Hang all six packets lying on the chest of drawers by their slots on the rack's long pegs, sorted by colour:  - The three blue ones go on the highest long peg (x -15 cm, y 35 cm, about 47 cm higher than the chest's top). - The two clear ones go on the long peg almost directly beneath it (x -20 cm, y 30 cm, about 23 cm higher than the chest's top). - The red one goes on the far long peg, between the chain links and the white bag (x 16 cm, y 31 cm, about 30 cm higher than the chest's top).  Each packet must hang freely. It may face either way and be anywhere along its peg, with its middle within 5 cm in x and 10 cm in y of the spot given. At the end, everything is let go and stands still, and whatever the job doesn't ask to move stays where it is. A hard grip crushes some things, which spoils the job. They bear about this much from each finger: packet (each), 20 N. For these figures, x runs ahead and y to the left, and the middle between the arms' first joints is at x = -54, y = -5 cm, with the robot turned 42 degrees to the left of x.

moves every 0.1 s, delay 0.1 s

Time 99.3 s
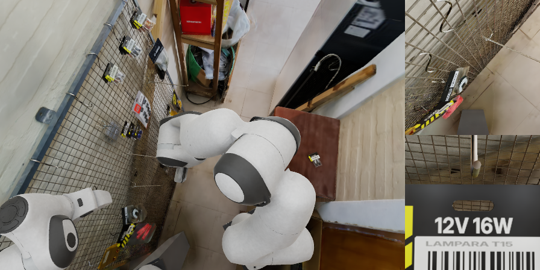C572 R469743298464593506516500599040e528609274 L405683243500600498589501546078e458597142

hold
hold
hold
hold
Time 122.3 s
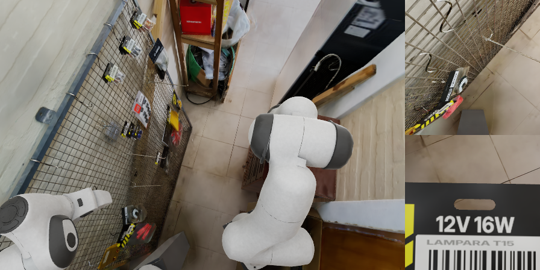C572 R588766319492600505558500581040e551617285 L405683243500600498589501546078e458597142

R414467489502483504500
R415468487502484504500
R415470483502487505500
R415472481502489505500
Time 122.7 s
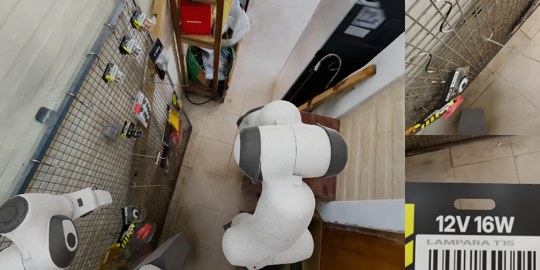C572 R562758318487599505541500591040e542608276 L405683243500600498589501546078e458597142

R415474478502491505500
R416476476502492505500
R417478473502494505500
R418479472501495505500
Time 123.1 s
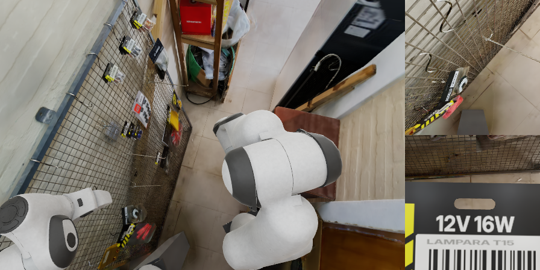C572 R535752313481598506528500596040e534602267 L405683243500600498589501546078e458597142

R419481470501495506500
R419481470501496506500
R419483471501496506500
R419484472501497506500
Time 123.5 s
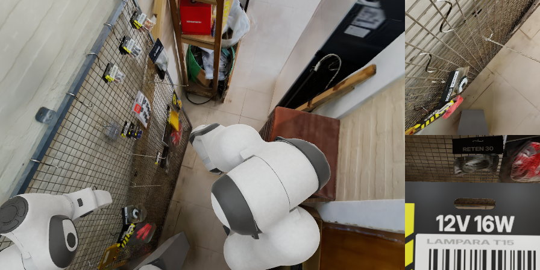C572 R506746304474596505519500598040e527599258 L405683243500600498589501546078e458597142

R422487478501498506500
R423490485501499506500
R429495494500500505500
R433499500499502504500
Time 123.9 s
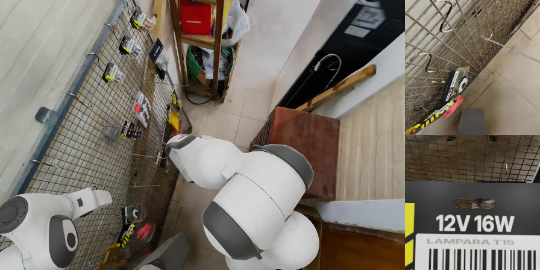C572 R486742298468595505514499599040e522598253 L405683243500600498589501546078e458597142

R449504503499503503500
R462508504498504502500
R478510503498504501500
R488509502498504500500
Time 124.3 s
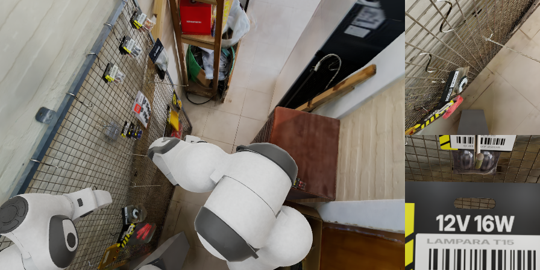C572 R470741298464593506513498599040e518600254 L405683243500600498589501546078e458597142

R494508501498504499500
R495506500498503499500
R495504500498503500500
R495504500498503500500
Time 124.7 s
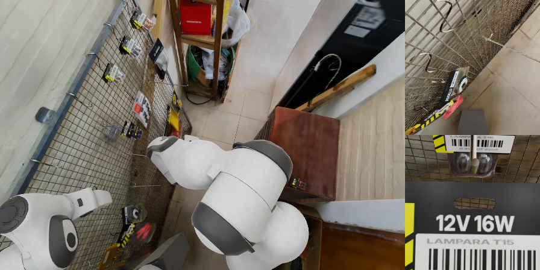C572 R470742298465593506514499599040e517601255 L405683243500600498589501546078e458597142

R495503500
R497503500
R499502500
hold
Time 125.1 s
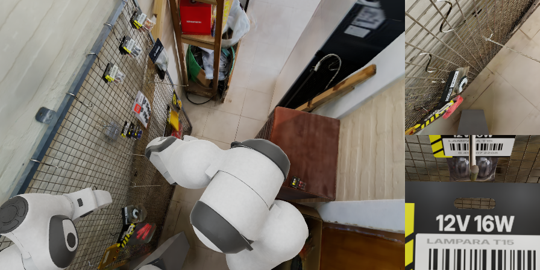C572 R469743298465593505516500599040e516602256 L405683243500600498589501546078e458597142

hold
hold
hold
hold
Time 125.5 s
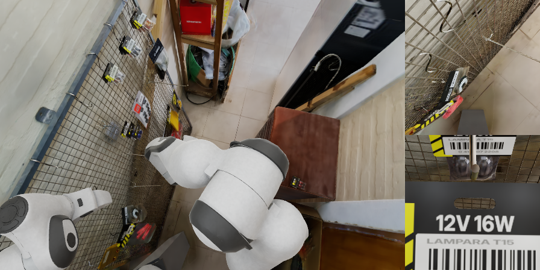C572 R468743298465593505516501599040e516602256 L405683243500600498589501546078e458597142

R499499501
R497498501
R494498501
R492498501
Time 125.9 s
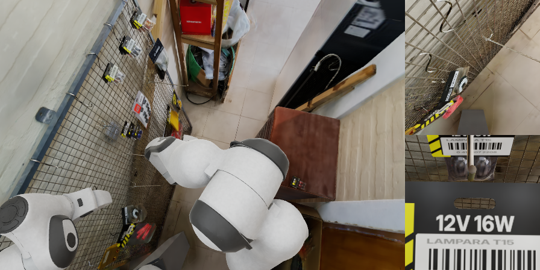C572 R468743299465594505516500599040e516602256 L405683243500600498589501546078e458597142

R491499501
R491501500
R492504500
R492506500
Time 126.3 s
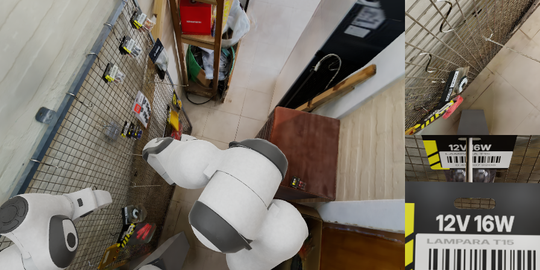C572 R466743299465593505516500599040e515602256 L405683243500600498589501546078e458597142

R494505500
R496504500
R498502500
hold
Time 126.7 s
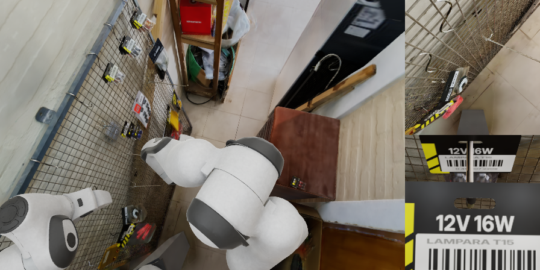C572 R465744299465593505516501599040e515603257 L405683243500600498589501546078e458597142

hold
hold
hold
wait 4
R498501499
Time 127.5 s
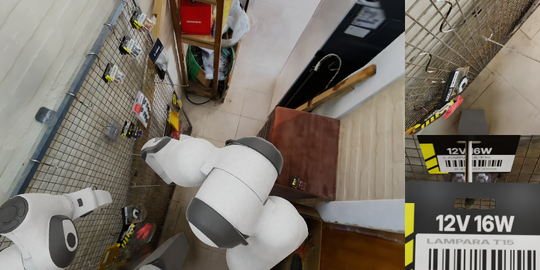C572 R465744299465594505516501599040e514603258 L405683243500600498589501546078e458597142

R497501500
R497502500
R497503501
R498503501
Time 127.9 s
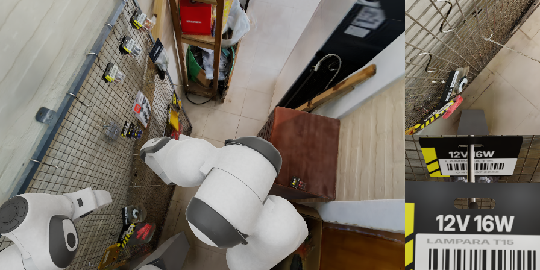C572 R464744299465593505517501599040e514604258 L405683243500600498589501546078e458597142

R498503501
R498503501
R497503501
R498503501
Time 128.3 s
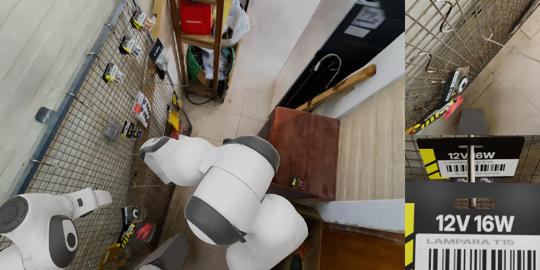C572 R463745299465593505517501598040e513604259 L405683243500600498589501546078e458597142

R499503501
R500505501
R501506501
R501507501
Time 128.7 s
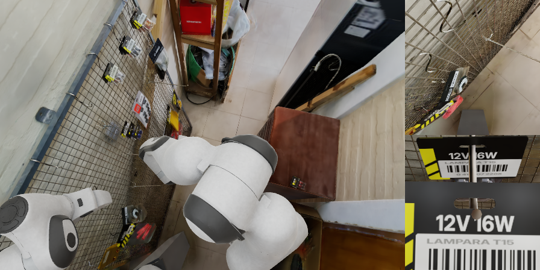C572 R463746299465593505517501598040e513605259 L405683243500600498589501546078e458597142

R501508502501498502500
R499509502502498506500
R498510504503498509500
R495511506504498514500
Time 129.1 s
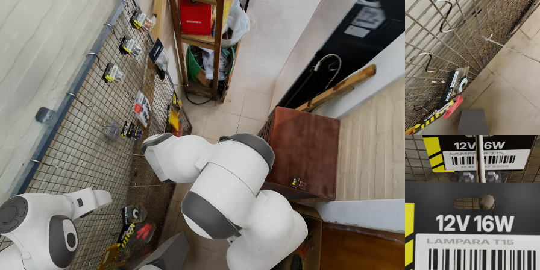C572 R463748298463593506518501598040e511606261 L405683243500600498589501546078e458597142

R494511507504498518500
R493511508505498520500
R493510508505498522500
R492508507506498522500
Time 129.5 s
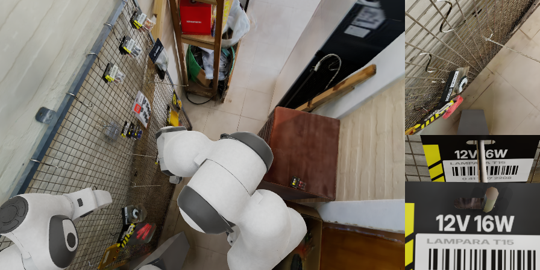C572 R460752299446584508517502598040e510608263 L405683243500600498589501546078e458597142

R493506504506498523500
R493505503506499523500
R494504504506499523500
R498502504505500517500
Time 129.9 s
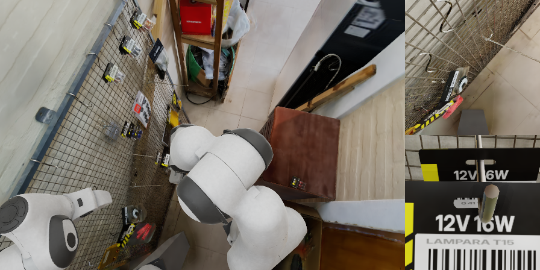C572 R456754299429570510516502599040e510610266 L405683243500600498589501546078e458597142

R502499505504500510500
R504498504503500506500
R505497503502500504500
R506497503502500503500
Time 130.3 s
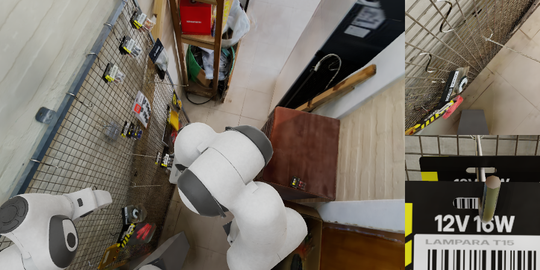C572 R455755299425565511516501599040e511612268 L405683243500600498589501546078e458597142

R506497503502500503500
R505497503502500503500
R504497501
R502497500
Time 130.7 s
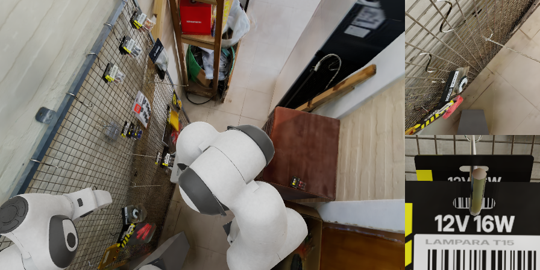C572 R456755300423563513516500599040e511612269 L405683243500600498589501546078e458597142

R500498499
R499498499
R499498499
R499498499
R499498499
R499498499
R499498499
R499498499
hold
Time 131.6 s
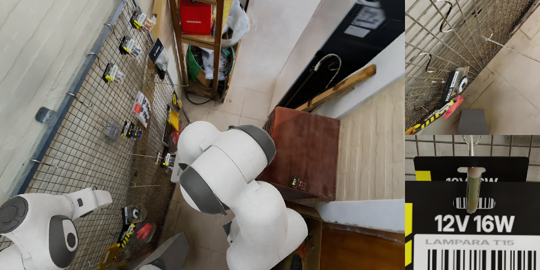C572 R457754300423562513516500599040e512611269 L405683243500600498589501546078e458597142

hold
hold
hold
hold
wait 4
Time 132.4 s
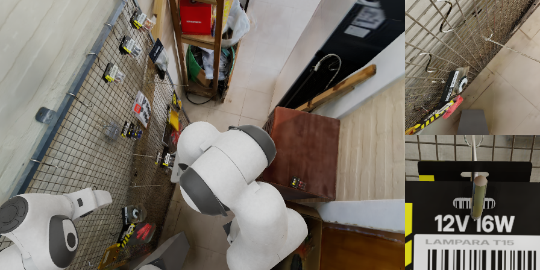C572 R456754300423562513516500599040e512612269 L405683243500600498589501546078e458597142

hold
R497503501500500504500
R493505502501500509500
R489506503502500514500
R486508504503500519500
R485507506504500519500
R486505507505500519500
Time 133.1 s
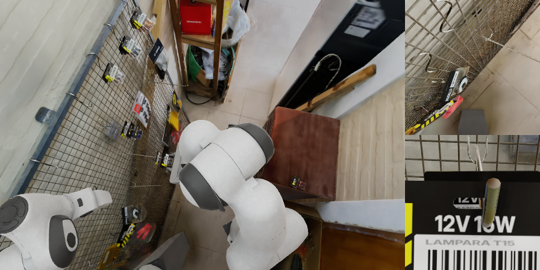C572 R454755299416553513516501599040e511614271 L405683243500600498589501546078e458597142

R487505508504500516500
R488505509504500515500
R490505509504500511500
R493504509503501508500
